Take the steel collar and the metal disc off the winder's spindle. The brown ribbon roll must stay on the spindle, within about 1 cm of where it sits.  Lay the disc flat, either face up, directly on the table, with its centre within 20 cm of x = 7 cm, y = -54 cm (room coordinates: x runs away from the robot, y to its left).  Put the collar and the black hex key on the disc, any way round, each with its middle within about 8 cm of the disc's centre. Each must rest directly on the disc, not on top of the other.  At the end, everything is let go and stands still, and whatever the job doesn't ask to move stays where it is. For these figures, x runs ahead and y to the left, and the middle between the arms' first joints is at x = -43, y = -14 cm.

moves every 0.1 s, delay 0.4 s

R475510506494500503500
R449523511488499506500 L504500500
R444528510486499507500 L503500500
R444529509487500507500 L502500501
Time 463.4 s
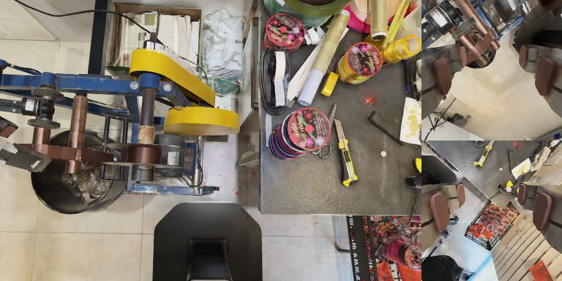C582 R630620219498596529576483563101e652534115 L399671267503600492573493433102e370628239

R444530508488501507500 L503500501
R445530507488501508500 L503500500
R446530506489501508500
R445531506490502508500
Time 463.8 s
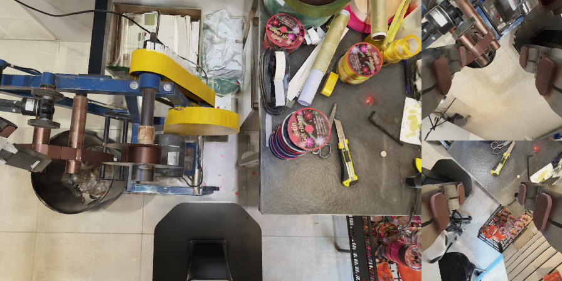C582 R610627224489598515577499564101e647525130 L399671267503600492573493433102e370628239

R445531505491503508500
R445531504491503508500
R445531503491503509500
R446532503492503509500
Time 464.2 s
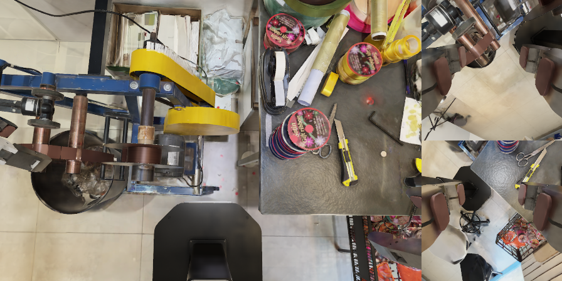C582 R584638230476597501577518561101e641518154 L399671267503600492573493433102e370628239

R446532503492504509500
R446532502492505509500
R446533502492505509500
R445533501493505509500
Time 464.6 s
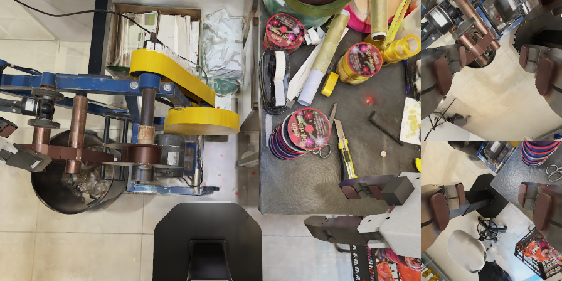C582 R559650234463593492576535554101e636518175 L399671267503600492573493432102e370628239

R446534500493506509500
R446533499493506510500
R446533499493506510500e508546552
R447533499493507510500
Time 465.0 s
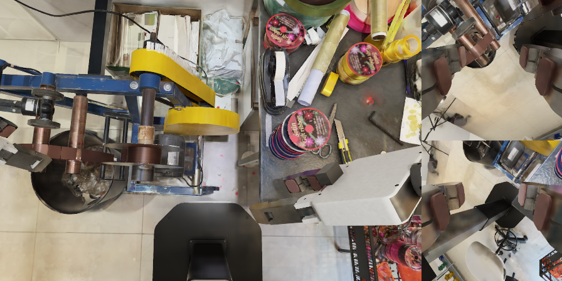C582 R532665239447584487574553542101e634528200 L399671267503600492573493432102e370628239

R446534499494509512500
R447535497494509512500
R447534496494510512500
R446535497494511513500
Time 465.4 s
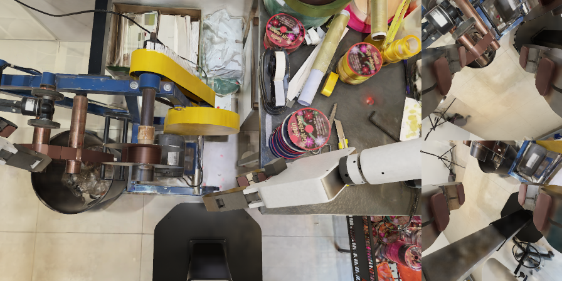C582 R507678242434574487568567530101e636548221 L399671267503600492573493432102e370628239

R448534495494513514500
R451535495494515515500
R459530494495516515500
R467528493496517514500e490608452
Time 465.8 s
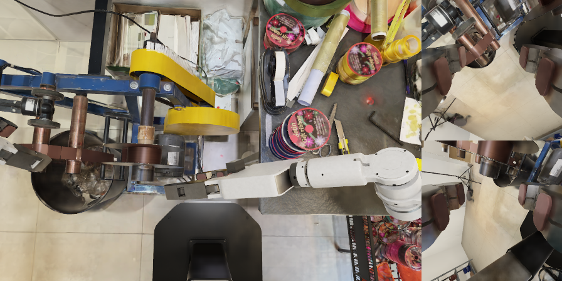C582 R486690244421561494559578519101e643582235 L399671267503600492573493432102e370628239

R477522492499517513500
R481521492503518513500e481553469
R491516488504521515500e484560455
R500507484506522516500e484563444
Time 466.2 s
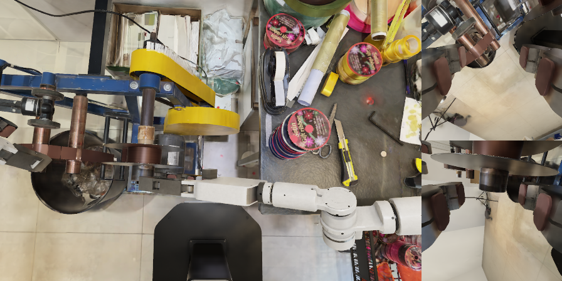C582 R467702246411543511544590502101e648645228 L399671267503600492573493432102e370628239

R514498482506521513500e488552446
R523497483505517508500
R514498492503509504500
R501502491e496502500
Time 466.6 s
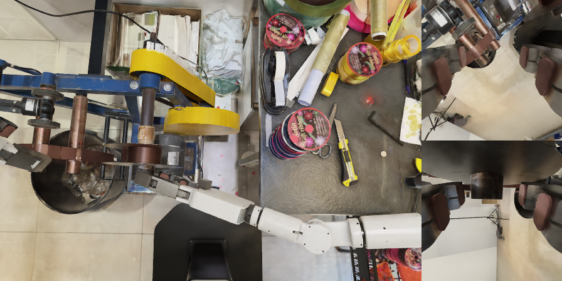C582 R465708249412524542526597498101e643666213 L399671267503600492573493432102e370628239

R500498497e497497507
R499498496
R499499497
R499499497
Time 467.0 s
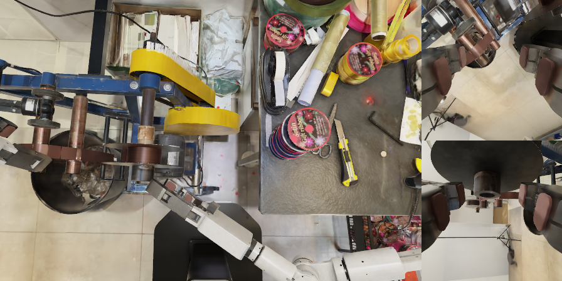C582 R470708245418516555519598499101e640679199 L399671267503600492573493432102e370628239

R500499498
hold
hold
hold
hold
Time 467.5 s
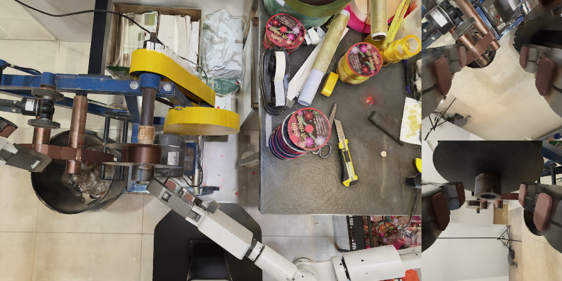C582 R470708244418516555519598499101e639678200 L399671267503600492573493432102e370628239

R489501505
R477501510
R476499511e471495524
R478499510e471489529
R482498506501500499490
R488498505500500500490
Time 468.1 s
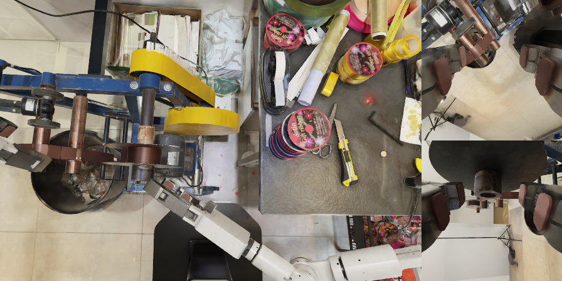C582 R466708246418516555519598499101e636678203 L399671267503600492573493432102e370628239

R493499503500500501484e487488519
R497500502500500500485e487484523
R497498500501499499493
R499499500500500500492
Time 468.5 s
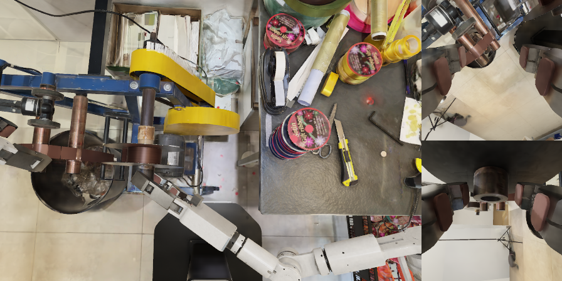C582 R459708249418517555519598498091e627676209 L399671267503600492573493432102e370628239

R499500500500500500496e492491512
R498501500e490488515
R497499500
R497500500500500500496
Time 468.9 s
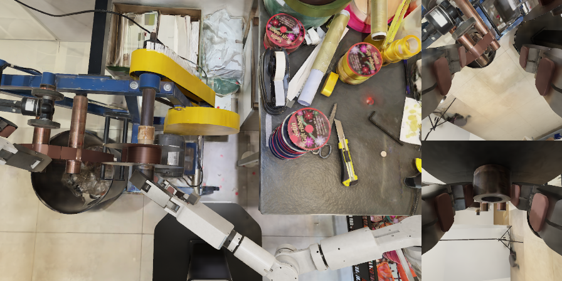C582 R457708250418517555519598497067e623672216 L399671267503600492573493432102e370628239

R497500500500500500489
R497499501e493494508
R498500499501500500496e492493508
R498500496
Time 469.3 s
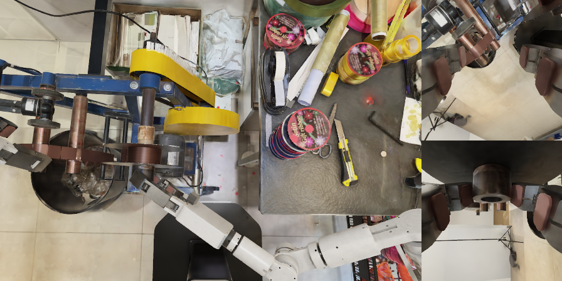C582 R457708250418517555518598497054e620670219 L399671267503600492573493432102e370628239

R499501496
R499501495
R500500494
R500501493
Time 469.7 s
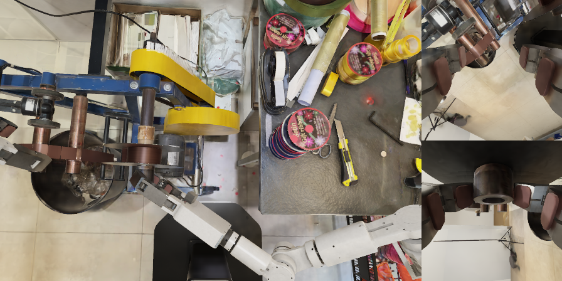C582 R456708251419516556518598498043e618668220 L399671267503600492573493432102e370628239

R499501495
R499501497e498497503
R500501497e498497504
R500500500500500500506
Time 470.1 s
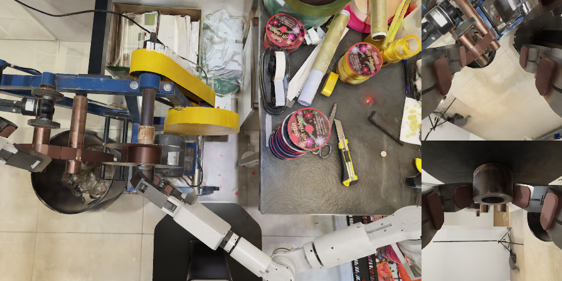C582 R456708250419516557519598499043e617669220 L399671267503600492573493432102e370628239

R500500500500500500506
R500499500500500500506
R500500501500500500506
R500500496500500500506
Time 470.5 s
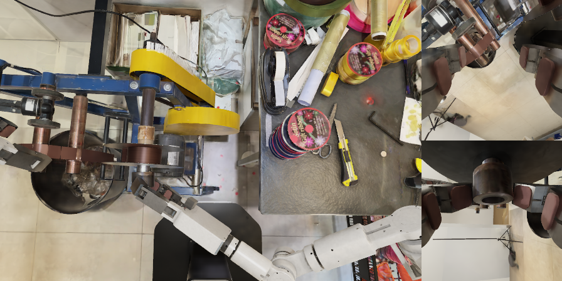C582 R455709247418516555519598499038e617669220 L399671267503600492573493432102e370628239

R500500492500500500506
R499500487500500500506
R499500484499500500506
R500500481500499500506
R502500479500500500506
R515492488499493494506
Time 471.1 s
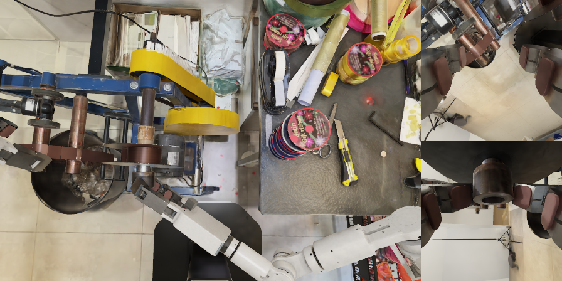C582 R456709246419517556519598499038e617670219 L399671267503600492573493432102e370628239

R526483496498485489506
R533478507499485488506
R532478506499484488506
R532478506499484488506e540400533
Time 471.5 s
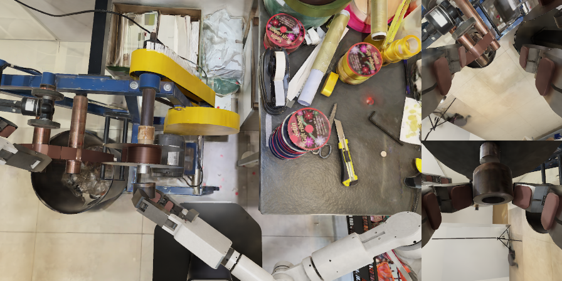C582 R457709237417519553521598498038e618669218 L399671267503600492573493432102e370628239

R533477509499485488506e534397522
R532478509500484488506
R531479509500484488506
R531482510500485488506
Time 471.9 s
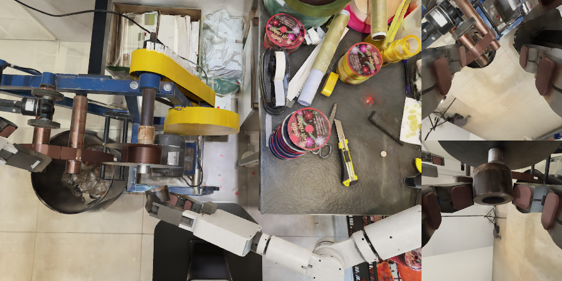C582 R471701236412539527541591502038e640634234 L399671267503600492573493432102e370628239

R530484508499485488506
R530486506498487489506
R529486508498489490506
R530490505493501492506
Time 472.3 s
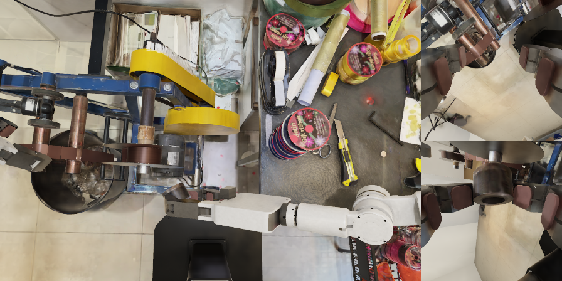C582 R484693236417555503555583512038e651602237 L399671267503600492573493432102e370628239

R529491506489513495506
R532494502488515495506
R532496502488515495506e515470480
R531496503489515495506
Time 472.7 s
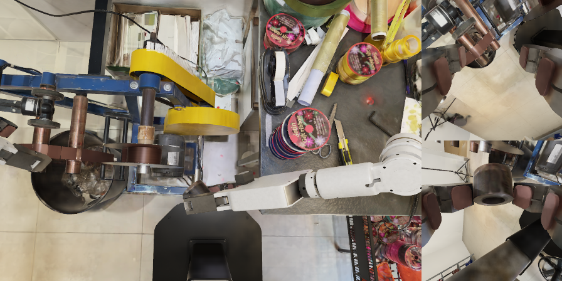C582 R497688238426567490565575513038e656587233 L399671267503600492573493432102e370628239

R532497503488515495506
R532497502488515495506
R532498503488516495506
R532499503488515495506
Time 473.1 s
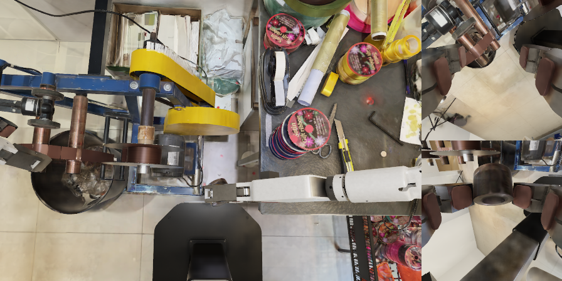C582 R509687237429570493570570486038e661577226 L399671267503600492573493432102e370628239

R532499503489515495506
R531499503489515495506
R531500502488515495506
R532500503488515495506
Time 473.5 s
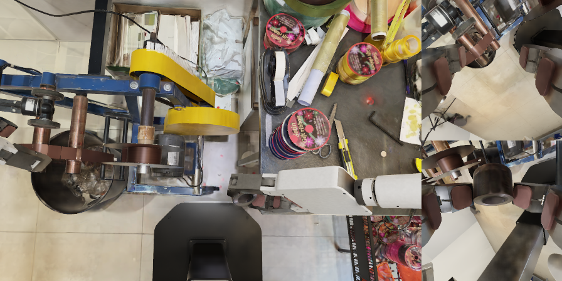C582 R523686238433574495568559457038e666567217 L399671267503600492573493432102e370628239

R532500504488515495506
R531500504488516495506
R532500503489515495506
R532500503489515495506
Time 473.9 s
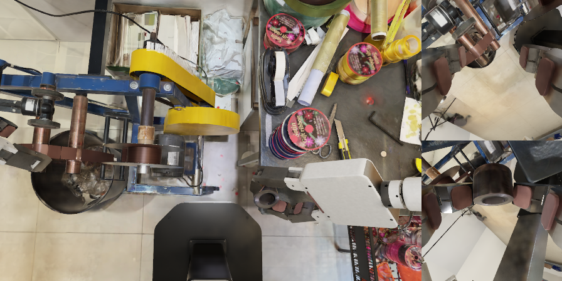C582 R537686237438578495559543432038e669560209 L399671267503600492573493432102e370628239

R531500503488515495506
R530502503488515495506
R530503503488515495506
R527508503491512496506
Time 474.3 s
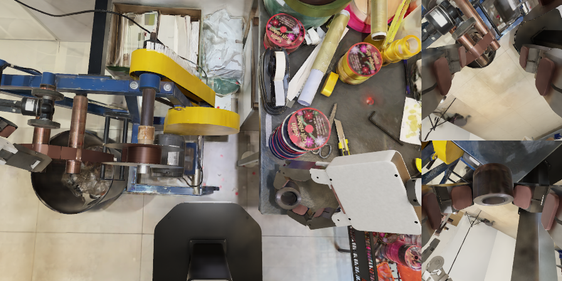C582 R552687238443582494540521411038e671554201 L399671267503600492573493432102e370628239

R524512504494509497506
R518520502496504499506
R513528503499501500506
R507522501500501500506
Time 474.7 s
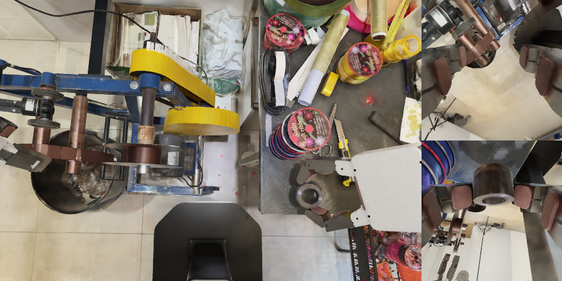C582 R565689239448585491521503402038e671552198 L399671267503600492573493432102e370628239

R501514499499500500506
R499506499500500500506
R500501499500500500506
R500499500500500500506
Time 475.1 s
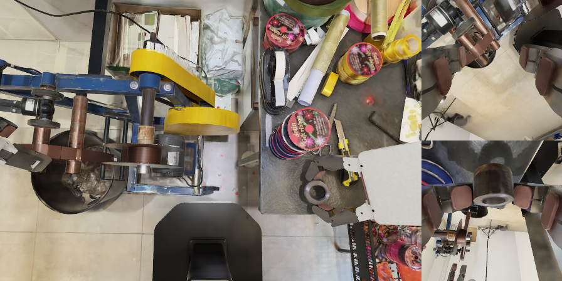C582 R571698240448585491516500401038e672554199 L399671267503600492573493432102e370628239

R500500501500500500506
R500500500500500500506
R500500500500500500506
R500500500500500500506
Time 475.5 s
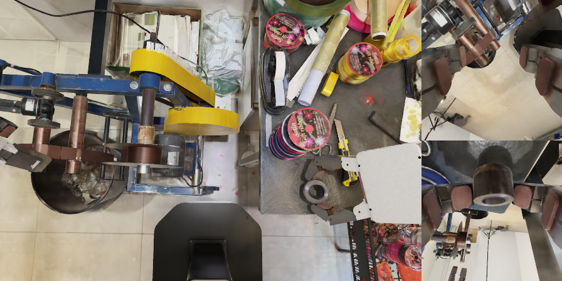C582 R571700240448585491517499401038e672556201 L399671267503600492573493432102e370628239

R500500500500500500506
R500501500500500500506
R500502500500500500506
R500502500500500500506
R500503500500500500506
R500502500500500500506
R500502500500500500506
R500502500500500500506
R500502500500500500506
R500503500500500500506
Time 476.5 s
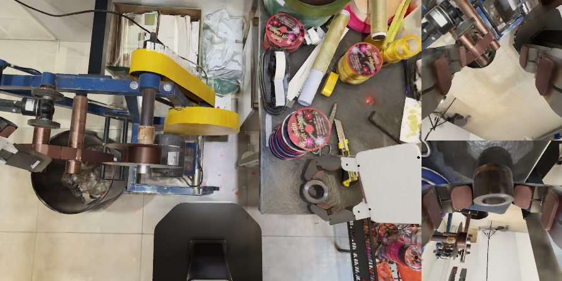C582 R571700240448585491516500401038e672556201 L399671267503600492573493432102e370628239

R500502500500500500506
R500502500500500500506
R500502500500500500506
R500503499500500500506
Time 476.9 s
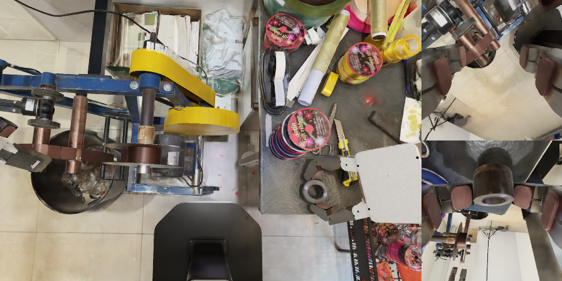C582 R571701240448585491516500401038e672557201 L399671267503600492573493432102e370628239

R500503500500500500506
R500502500500500500506
R499502500500500500506
R500502500500500500506
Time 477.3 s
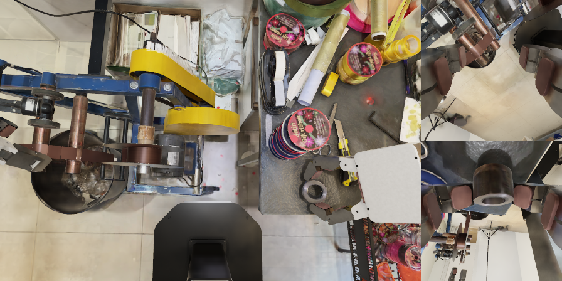C582 R571702240448585491516500401038e672557202 L399671267503600492573493432102e370628239

R500502500500500500506e504505500
R500503500500500500506e504506501
R499502500500500501506
R500502499500500500506
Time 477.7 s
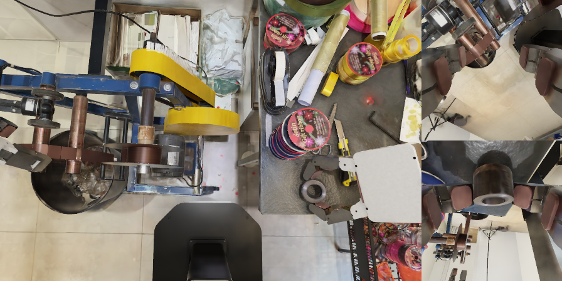C582 R571703240448585491516500401038e673558202 L399671267503600492573493432102e370628239

R500502500500500500506
R500502500500500500506
R500500500500500500506
R500500500500500500506
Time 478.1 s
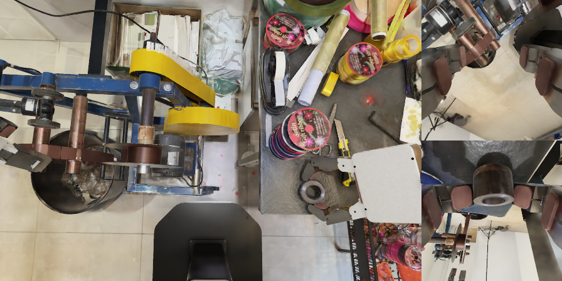C582 R571704240448585491517500401038e673559203 L399671267503600492573493432102e370628239

R500501500500500500506
R500501500500500500506
R501499500500500500534
R501499500500500500534
R501497500500500500527
R502495500500500500520
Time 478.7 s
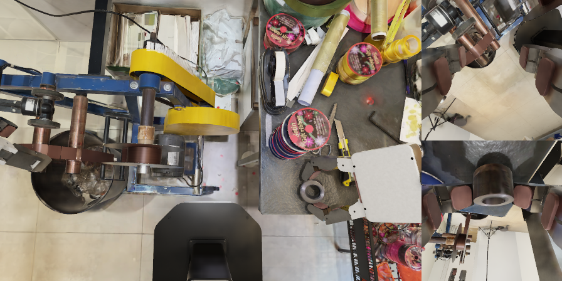C582 R570704240448585491517500401038e673559203 L399671267503600492573493432102e370628239

R504491501500500500515
R505489502500500500509
R509479503
R513469503
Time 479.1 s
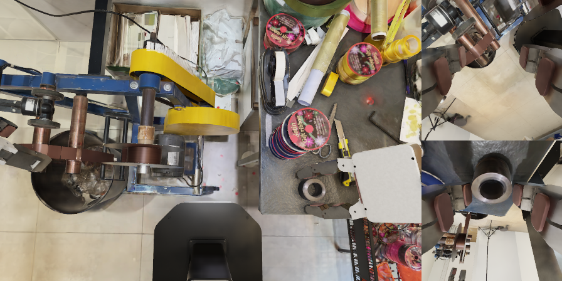C582 R571703240448585491517500401085e674559202 L399671267503600492573493432102e370628239

R517456505
R519447506
R511469506
R503492505
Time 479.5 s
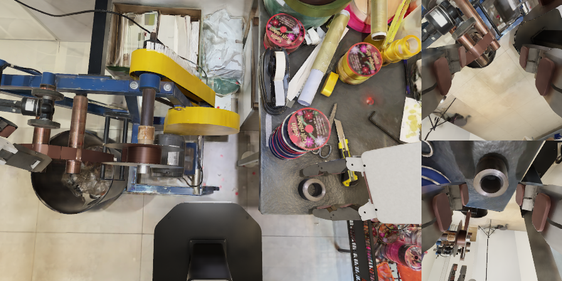C582 R574694240447584490517499401093e675555196 L399671267503600492573493432102e370628239

hold
hold
hold
R509502508507492500500
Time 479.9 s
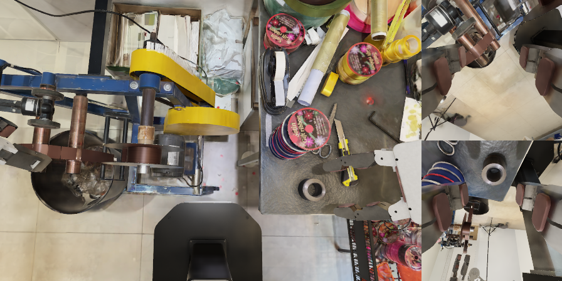C582 R579680243447585491517500401093e677552188 L399671267503600492573493432102e370628239

R518504516513484500500
R520504518514484500500
R520503517515484500500
R520502517515484500500
R519503516515485500500
R518502516516485500505
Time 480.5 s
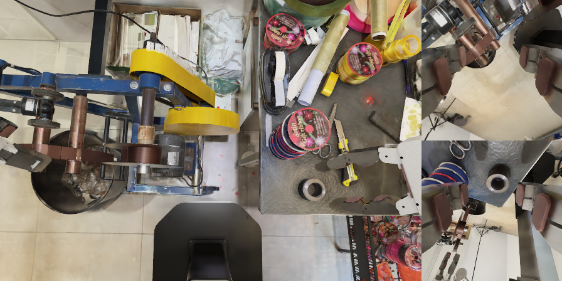C582 R585682247449586495535515407093e679554186 L399671267503600492573493432102e370628239

R518501516517485500505
R518501515517486500500
R518501514517486500500
R517501514517486500500
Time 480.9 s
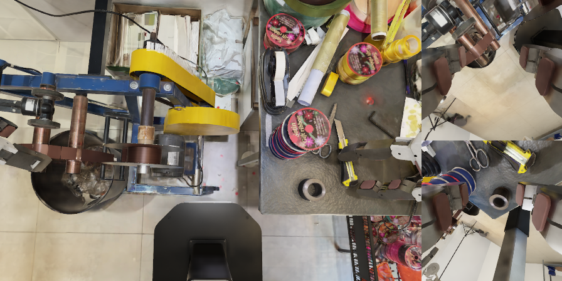C582 R594683254450587503557536426096e684559181 L399671267503600492573493432102e370628239

R517502513517487500500
R517502513518487500500
R516502512518487500500
R516502511517488500505
